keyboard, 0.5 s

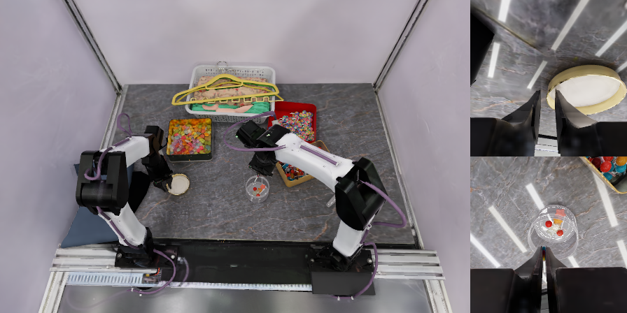R 47 864 440, 5 94 34, 86 13 -49, 2. L -292 970 441, 0 100 0, 91 1 42, 15. Camera 989, -4 87 50, 100 4 0

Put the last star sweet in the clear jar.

R> f31 w1 k2 l2 x2 L> x1
